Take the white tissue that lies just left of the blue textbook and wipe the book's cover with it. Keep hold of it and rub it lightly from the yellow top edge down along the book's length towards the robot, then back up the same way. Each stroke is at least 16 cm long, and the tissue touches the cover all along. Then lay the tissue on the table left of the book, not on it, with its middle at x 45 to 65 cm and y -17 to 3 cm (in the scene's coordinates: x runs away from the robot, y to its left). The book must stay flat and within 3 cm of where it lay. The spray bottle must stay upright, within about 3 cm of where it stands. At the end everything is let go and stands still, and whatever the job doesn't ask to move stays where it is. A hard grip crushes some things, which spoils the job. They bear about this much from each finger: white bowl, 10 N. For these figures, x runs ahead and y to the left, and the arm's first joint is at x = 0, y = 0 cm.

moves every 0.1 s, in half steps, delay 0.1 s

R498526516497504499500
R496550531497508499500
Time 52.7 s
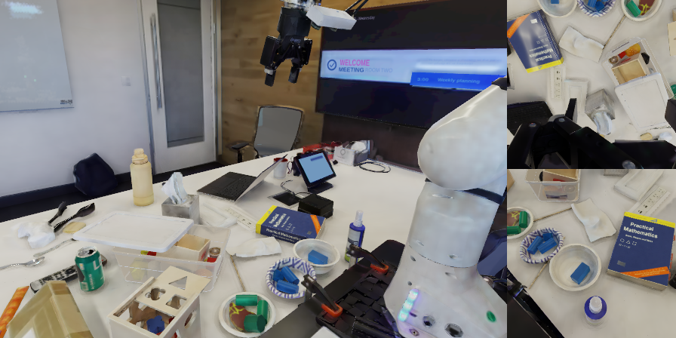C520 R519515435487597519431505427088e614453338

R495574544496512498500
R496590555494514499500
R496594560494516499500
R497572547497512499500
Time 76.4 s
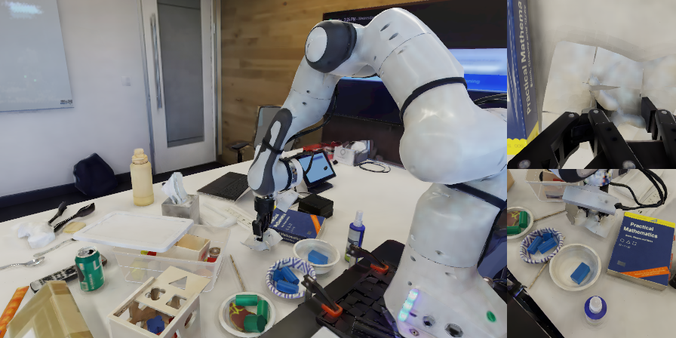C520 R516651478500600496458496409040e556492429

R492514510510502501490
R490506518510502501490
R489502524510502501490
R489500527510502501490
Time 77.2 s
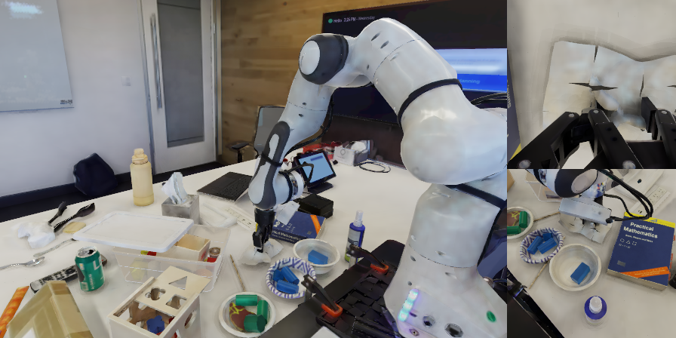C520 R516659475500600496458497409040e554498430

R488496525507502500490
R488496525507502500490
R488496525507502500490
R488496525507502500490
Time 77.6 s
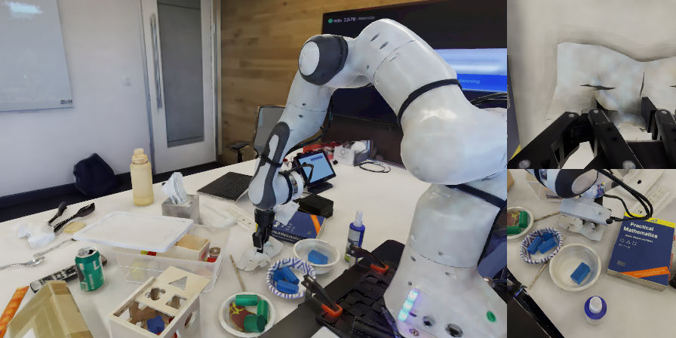C520 R516659476500600496458497409040e554498431

R488496525507502500490
R489498524507502500490
R493498519506502501490
R498498511
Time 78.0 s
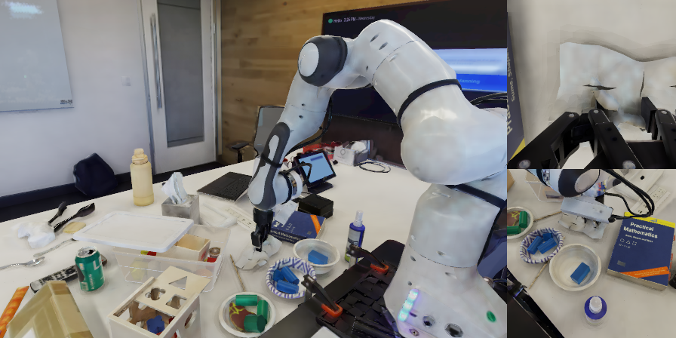C520 R515659478500600498458499409040e553499431

R501498504
hold
hold
hold
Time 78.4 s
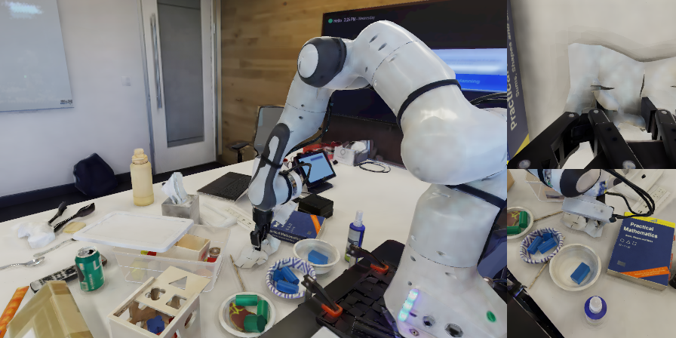C520 R514659479500600500457500410040e553499431

hold
R503498498
R503498498
R503498498
R503498498
R503498498
R503498498500500500531
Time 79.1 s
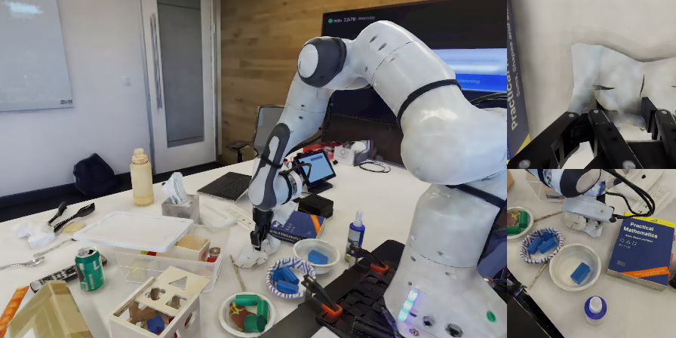C520 R514659479500600500457500410040e553499431

R502498496500500500531
R502498496500500500531
R499498496500498500523
R498496497500498500514
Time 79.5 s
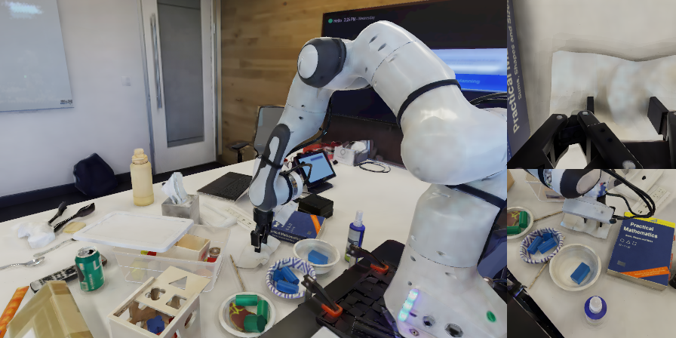C520 R515659479500600500457500410060e553499431

R496494498500498500505
R496494498
R496494498
R498494497
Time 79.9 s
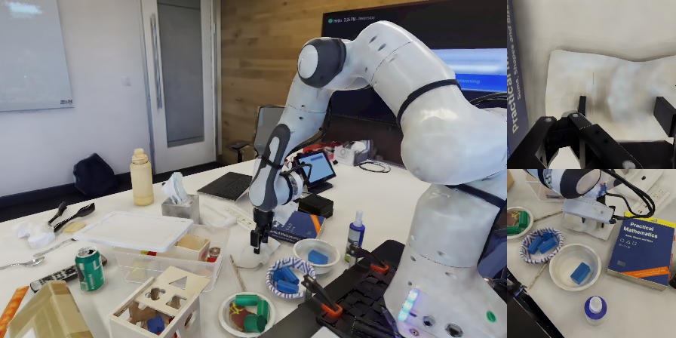C520 R515659479500600500457500410070e553499431

R498494497
R499494498
R502494499
R502494499
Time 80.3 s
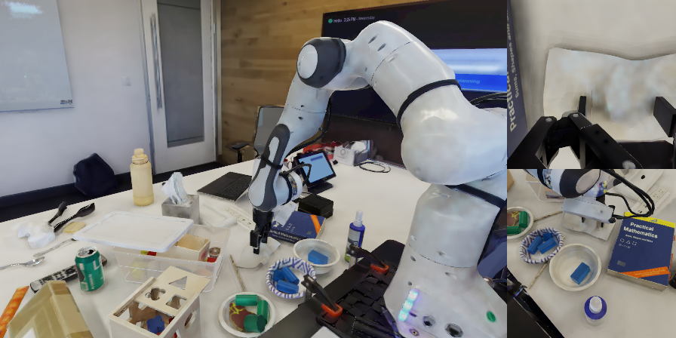C520 R515659479500600500458500409070e553499431

R502466499
R502438499
R502394499500500500512
R504360495497500499512
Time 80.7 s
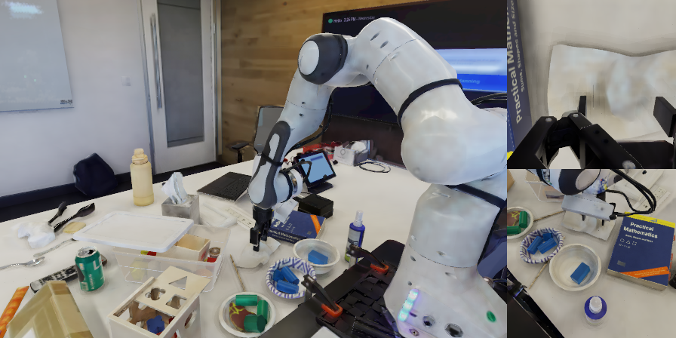C520 R514655480499600501458501409071e554496429

R507338488496500498515
R509326485493502497506
R511372481493502497506
R513422480493502500500
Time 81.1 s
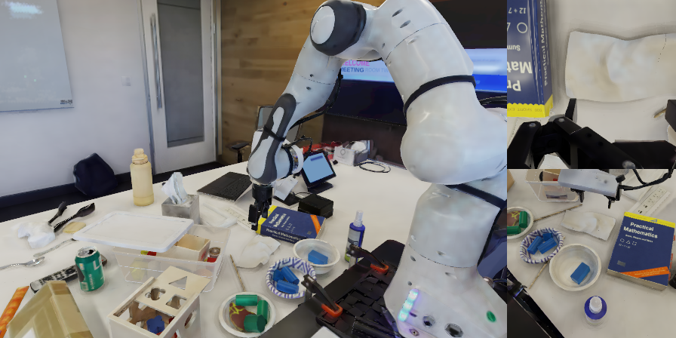C520 R513634481500600503458503409088e558482423

R512470478493502500500
R508500483493502500500
R504510488493502500500
R498506494493502500500
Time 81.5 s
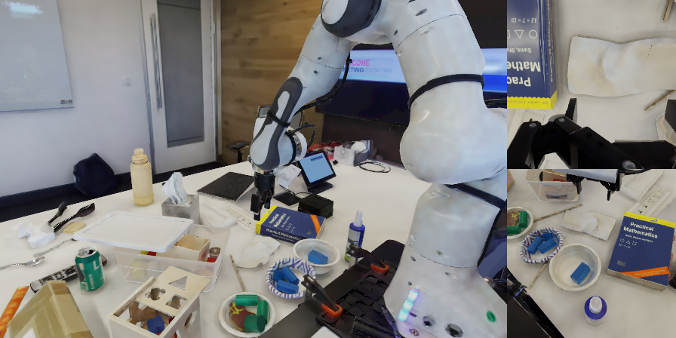C520 R515627479500600503458503409088e561474418

R496504498494502502500
R495504503
R494502506
R495502508
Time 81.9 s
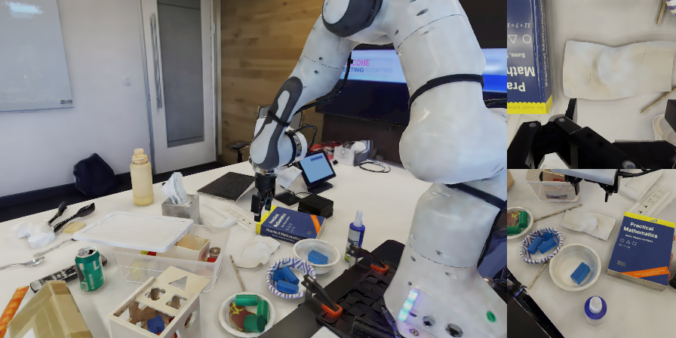C520 R515627478500600500457500410088e561474419

R495504508
R494504506
R496504505
R498504501
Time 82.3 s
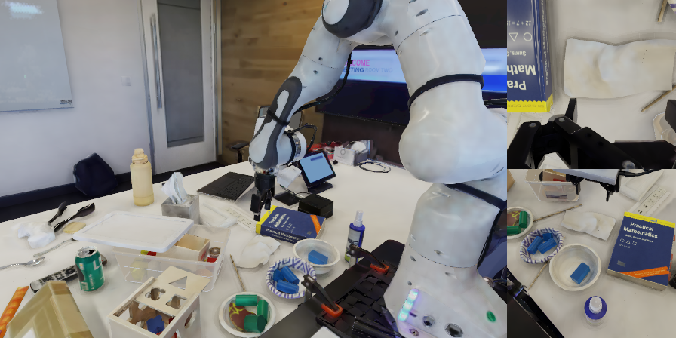C520 R515627479500600500457500410088e562475419

hold
hold
hold
hold
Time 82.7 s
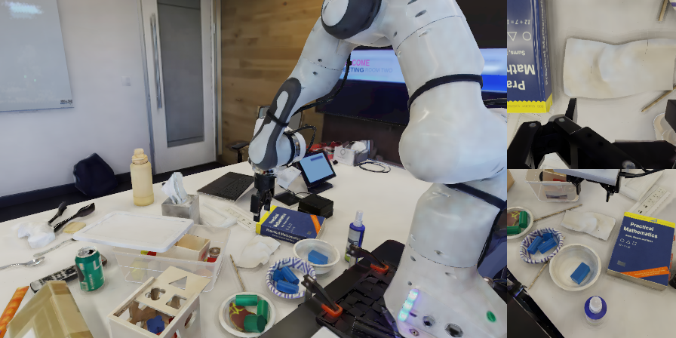C520 R515628479500600499457499410088e561475420

hold
hold
hold
hold
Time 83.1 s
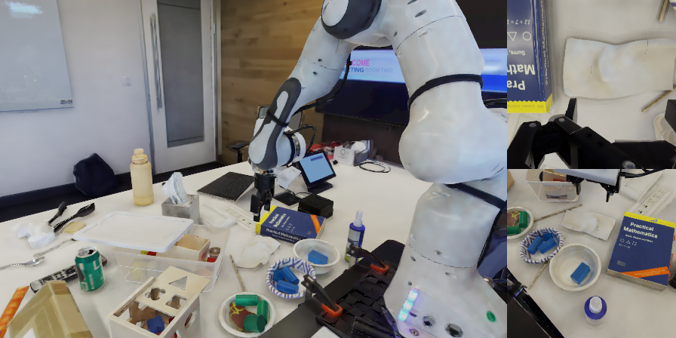C520 R515628479500600499457499410088e561475420

hold
hold
hold
hold
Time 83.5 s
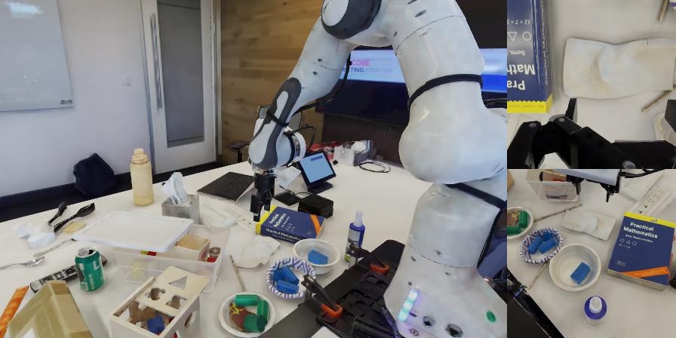C520 R515628479500600499457499410088e561475420

hold
hold
hold
hold
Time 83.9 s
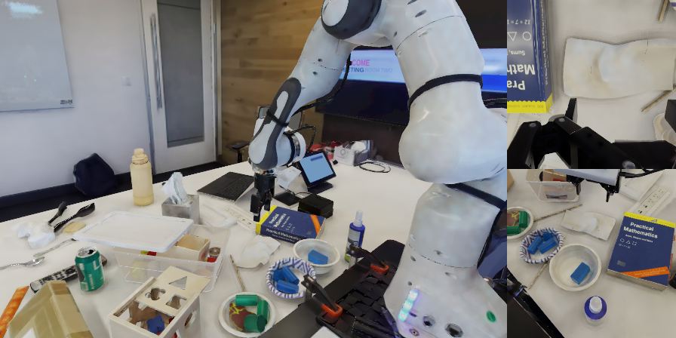C520 R515628479500600499457499410088e561475420

done
